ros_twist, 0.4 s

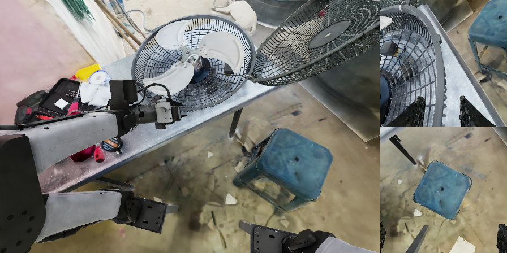R 276 -391 310, 48 2 -88, 1 -100 -1, 94. L 324 128 99, 48 -75 -45, -83 -23 -51, 32. Camera 57 -2 557, 42 18 -89, 20 -97 -10

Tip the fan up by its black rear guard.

right_twist: {linear: {x: 0.000, y: 0.000, z: 0.000}, angular: {x: 0.00, y: 0.00, z: 0.00}}
right_gripper: {position: 0.094}
left_twist: {linear: {x: 0.035, y: -0.042, z: -0.046}, angular: {x: 0.00, y: 0.01, z: -0.03}}
left_gripper: {position: 0.032}
